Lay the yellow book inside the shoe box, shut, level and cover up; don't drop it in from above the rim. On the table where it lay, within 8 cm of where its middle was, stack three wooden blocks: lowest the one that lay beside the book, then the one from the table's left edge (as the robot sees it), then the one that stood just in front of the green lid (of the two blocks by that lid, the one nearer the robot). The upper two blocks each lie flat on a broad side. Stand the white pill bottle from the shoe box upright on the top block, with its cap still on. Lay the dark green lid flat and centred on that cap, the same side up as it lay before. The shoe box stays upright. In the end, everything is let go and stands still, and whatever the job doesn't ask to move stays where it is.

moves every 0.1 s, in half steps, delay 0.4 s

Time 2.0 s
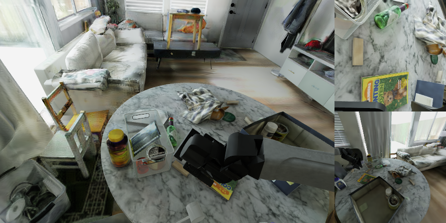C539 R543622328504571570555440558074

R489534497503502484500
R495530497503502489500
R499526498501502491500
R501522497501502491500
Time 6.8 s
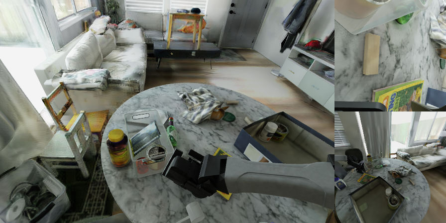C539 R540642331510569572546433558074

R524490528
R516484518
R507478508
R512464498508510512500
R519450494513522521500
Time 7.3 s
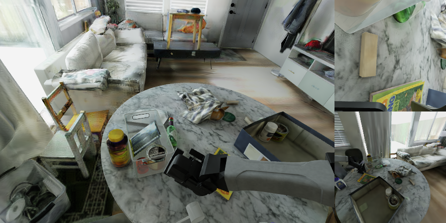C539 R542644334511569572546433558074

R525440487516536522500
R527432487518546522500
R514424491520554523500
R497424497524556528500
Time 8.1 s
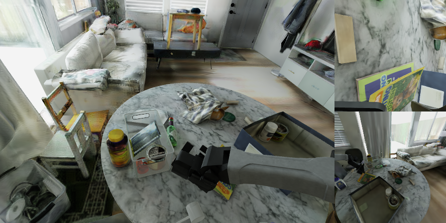C539 R550637331526568569557432547074

R523466486531546543500
R536456482529544543500
R538444481531544549500
R536442482529544551500
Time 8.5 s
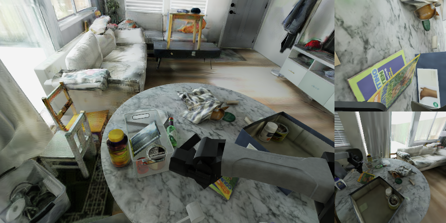C539 R552634328537566565571435526074

R534452481524544553500
R531466479519544551500
R528474482512544551500
R525476487508544550500
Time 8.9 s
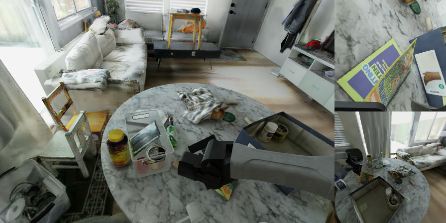C539 R559634324541565563583444504074

R520478498500542551490
R515476506496538552490
R511478509492536551492
R510478505488534548493
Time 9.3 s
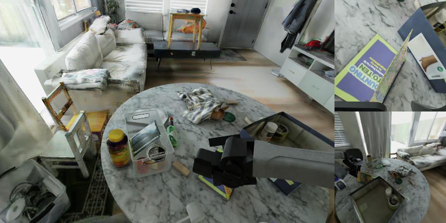C539 R565632321541569559590461483074

R509478503486532549492
R508480504486532549494
R507478502486530547491
R503476501488526542494
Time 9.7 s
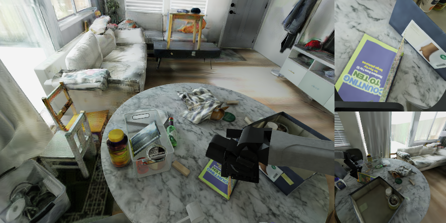C539 R569633323536579549592479466056

R499474498491522537500
R497474499493522536494
R500474500493522536492
R501472502494522533500
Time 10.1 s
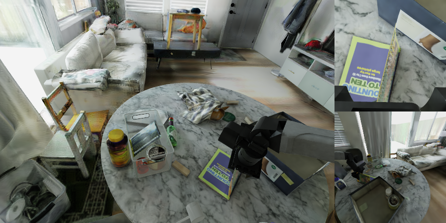C539 R572635326527589536587493452042

R497470499498516526500
R492468496502510518500
R492468494504506513500
R495468497506506511500
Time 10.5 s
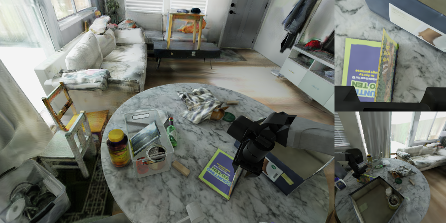C539 R573636327517595527582502442034

R497468499508504510500
R498468501507504508500
R499472503506504506500
R499484503503504503500
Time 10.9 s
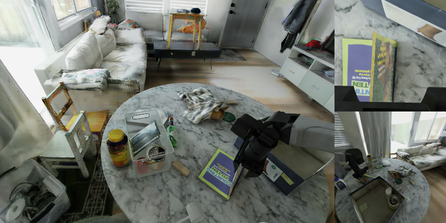C539 R573636327513596523579504439035

R501494502
R501496502
R501496502
R500496500
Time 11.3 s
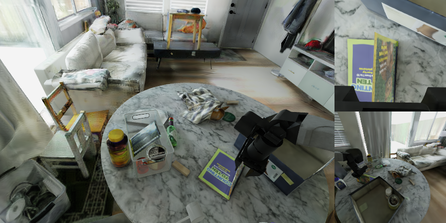C539 R573633327510596526578509438035

R499496503
R499496503
R497496503
R497496503
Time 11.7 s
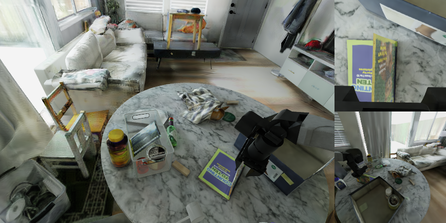C539 R573632326510596525577509437035

R497496503
hold
hold
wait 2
R500500500500498500466
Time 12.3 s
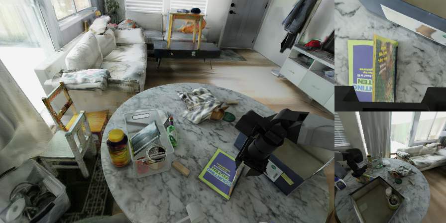C539 R573632327510596526577509437035

R500502500500500500466
R499502498500500500481
hold
hold
hold
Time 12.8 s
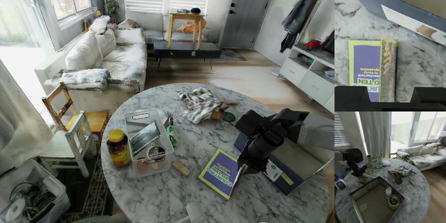C539 R573632327510596526577509437010

R505472496513500513499
R513444489523498526499
R523430480530498534499
R530432475531498536499
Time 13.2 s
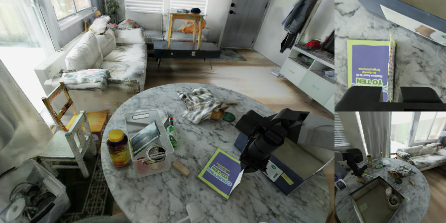C539 R573632327510596525577509437001

R529452474525498532499
R531468471522496529499
R529470472520496529499
R527466472523496530499
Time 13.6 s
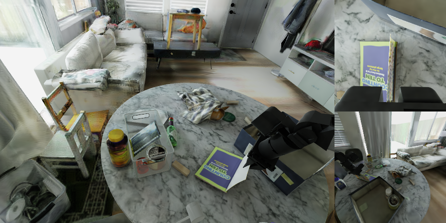C539 R573622327493591541573532440001

R524446471523494530499
R524432469522494529499
R512418479513494519499
R501410491504494511499
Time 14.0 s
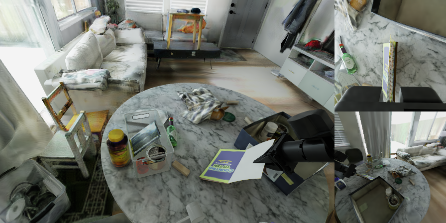C539 R577612324476579556564557448001

R496396499499494504499
R492374509504496505499
R505378515506500506499
R520394517506504504499
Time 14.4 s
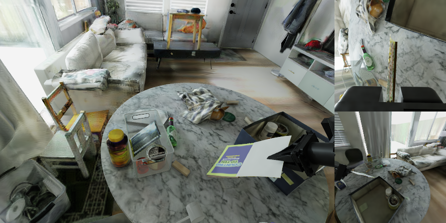C539 R582601320466569564556569454001

R543426522503508501499
R557448526502508499499
R543468522
R547478516502504499499
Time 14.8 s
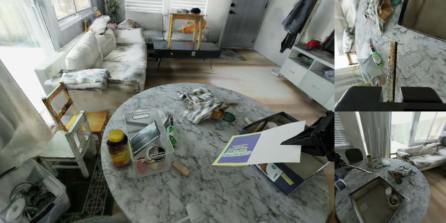C539 R583582320465568564554571454001

R554484512503504501499
R565484512504508501499
R568486516504506501499
R568490516503506501499
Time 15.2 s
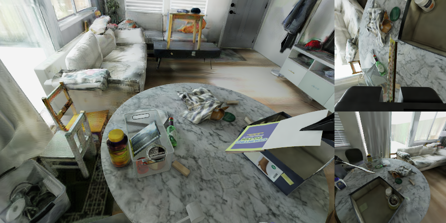C539 R594574323471568567550571450001

R567492518503504501499
R567490518503504501499
R568490520503504501499
R564492521503502501499
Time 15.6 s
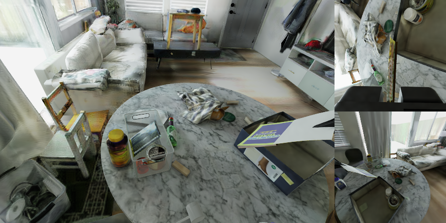C539 R606574327478569569545570444001

R564498523502502499499
R566502522502502499499
R564504521503504501499
R537500517
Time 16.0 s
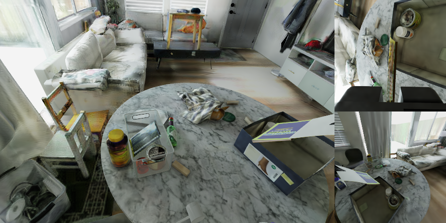C539 R621574330485569571539570441001

R525508513504496501499
R518516511507496502499
R522526510
R517534501499498503499
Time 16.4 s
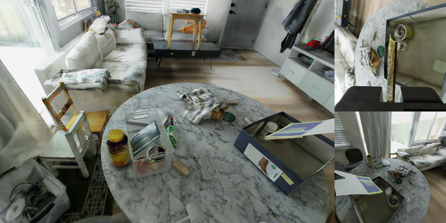C539 R634575332491569572535570437001

R512526498501498502499
R508516499
R503512497
R498512501
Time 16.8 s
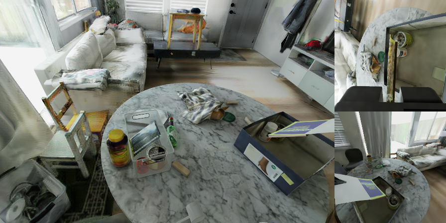C539 R639577334493567574534571438001

R497514503499494504499
R496518506497496505499
R496518506497496505499
R496518506496496506499
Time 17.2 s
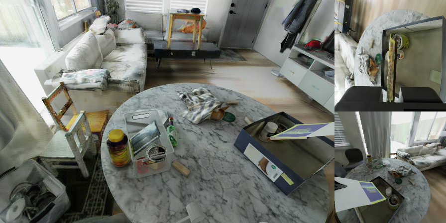C539 R642580334494567574533571438001

R495514504497496505499
R495512504497496505499
R495512504497496505499
R495512504497496505499
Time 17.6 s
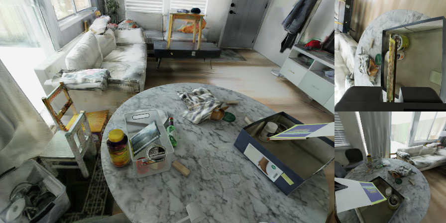C539 R642581335494567574533571438001

R497512503497496505499
R497510503
R499506503
hold
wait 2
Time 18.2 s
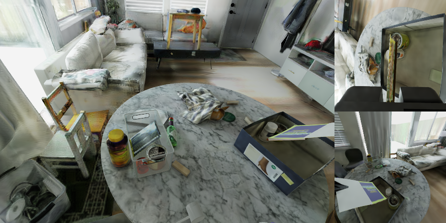C539 R641582335492568573533571438001

hold
R503530501
R503560501
R500584494
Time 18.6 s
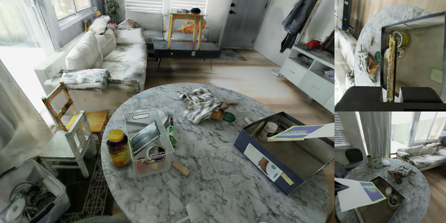C539 R641583335491568573533571438001

R496580487
R496540489
R497536490
R498544492505502496499
R497556490
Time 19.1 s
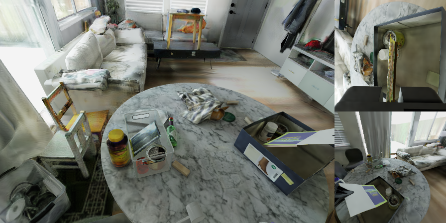C539 R642595337490569572532570437001

R497560490
R498544494496502493499
R497530497491502490499
R500520500480504483499
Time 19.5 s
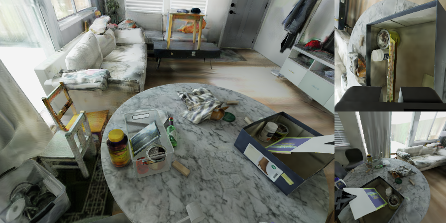C539 R642605337490568572533571437001

R501524502468504479499
R506520506460506473500
R513508515462506468500
R516504516464506466500
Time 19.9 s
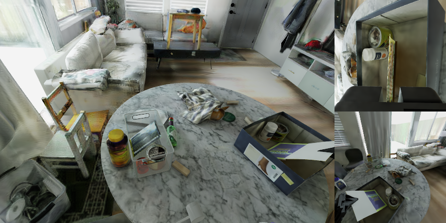C539 R641613336490571570533569435001

R516508518463506464500
R516516518463506464500
R516524518462506462500
R516528516465506463500
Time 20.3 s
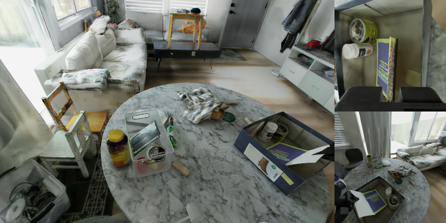C539 R639617336495585552540549422001

R516530516465506465500
R518526515473506469500
R518522515480506471500
R517514513485506473500
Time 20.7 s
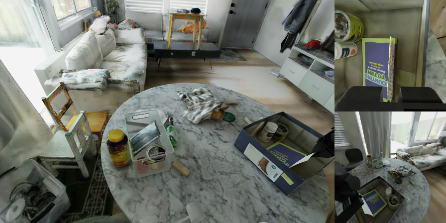C539 R637622338506595531546525415001

R518504509493506477500
R520502508493504479500
R520502508493504479500
R518506509491504480500
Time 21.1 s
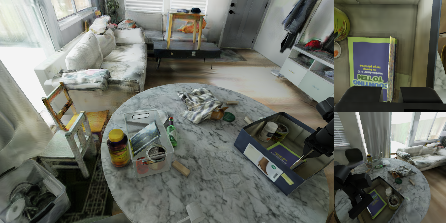C539 R636628339514598515548507412001

R515508508491504480500
R515508508491504480500
R516508505492502482500
R516506505494502483500
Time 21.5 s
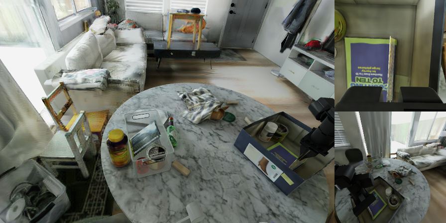C539 R636630340517598510547501412001

R518506503495502485500
R518506503495504485500
R518506503495504485500
R518506503495502485500
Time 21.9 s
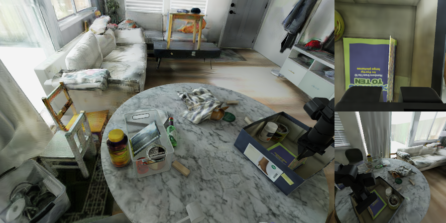C539 R636631341520598508547497412001

R517506501498502486500
R517504501498502488500
R515504499497502490499
R514504498498502492499
R510504497
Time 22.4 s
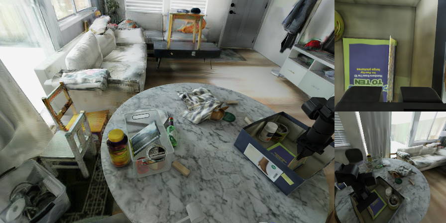C539 R636631341522597507547495412001

R507504496
R503502495
R501502496
R501502496
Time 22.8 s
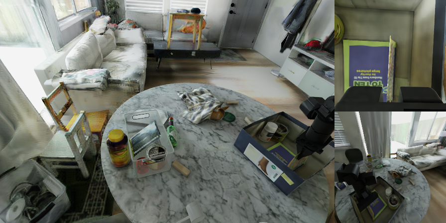C539 R637631342526596507547493412001

R499502496
R499502496
R499502496
R499502496
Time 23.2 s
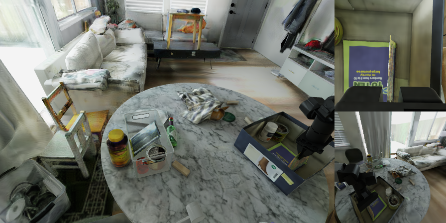C539 R638631342527596506546492412001

R499502496
R499502496
R499502496
R499502496
R499502496499500503527
R499502496499500503527
R497500499501500502521
R490492503
R489490506
R489490506
R482488523
R473484540
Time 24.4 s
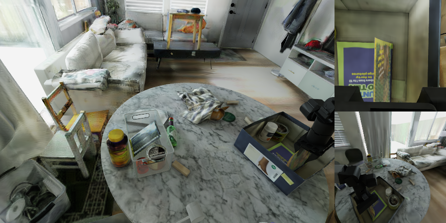C539 R639633341528596504545490411029

R467478555
R464478562505500503500
R469466554505502503500
R473454551505502503500
R465442541511496503500
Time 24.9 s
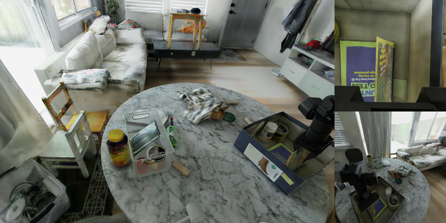C539 R638632343528596503546490412028

R456438533518488503500
R435436515522476503506
R420434501527466504506
R413430493531458505508
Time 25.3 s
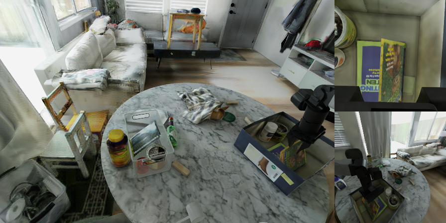C539 R634626350528596503547490412028

R413428484533454504500
R442448483522466503500
R442464483517464501500
R432470484517460501500
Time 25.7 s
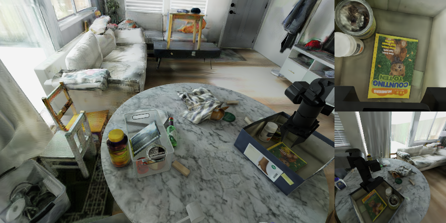C539 R624620352526595515558497418035

R418472481521454501506
R410468477523450501506
R414476476525450500505
R417484477523450501500
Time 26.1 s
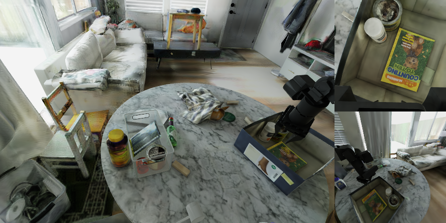C539 R613613351521593531572507431038

R420498476523452499500
R420506476522452497500
R449500479514466498500
R451502478516466497500
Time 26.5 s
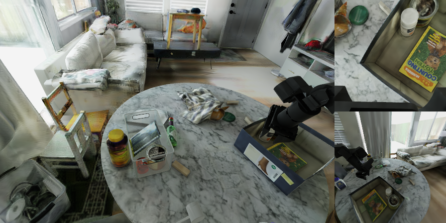C539 R598612349510588546587515453045

R440504484521462499500
R453500484516468499500
R451512480511468496500
R447520486514466498500
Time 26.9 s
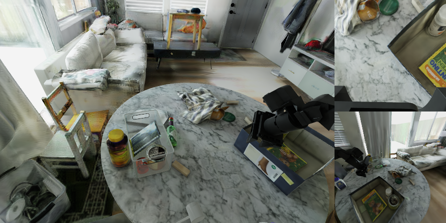C539 R585615346499583555595517475045

R447522486511468496500
R439524476511462496500
R431526481516460497500
R445524480511466496500
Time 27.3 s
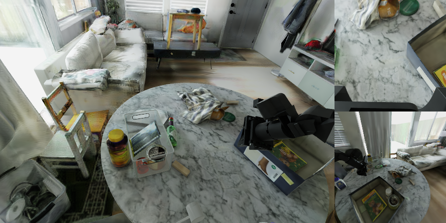C539 R576619345490578561598518492045

R442528477511462494500
R432530480513460496500
R443530481509466495500
R441540475508462493500
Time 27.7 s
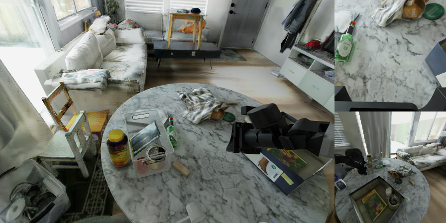C539 R566623343479573565598518511045

R434542478513458494500
R445534480509466495500
R441540473510462492500
R434540478513458494500
